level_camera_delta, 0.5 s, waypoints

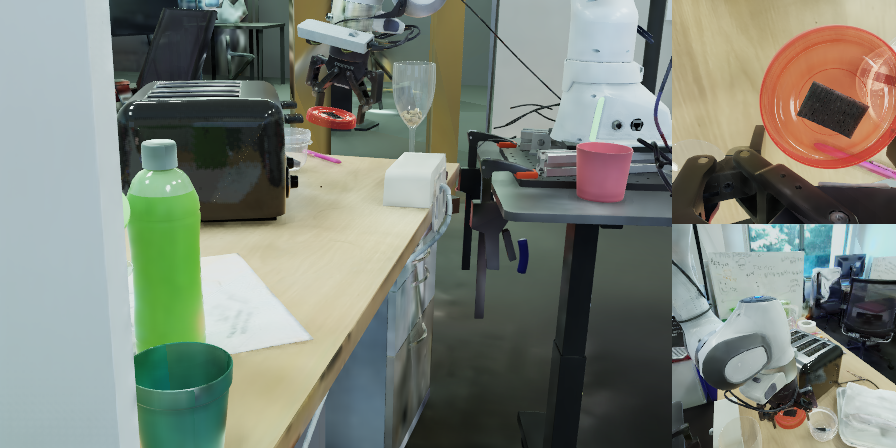R 6 238 1459, -16 98 9, -86 -18 48, 87. Camera 344, 0 29 96, 100 0 0

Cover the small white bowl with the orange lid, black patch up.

R492523511501500501480
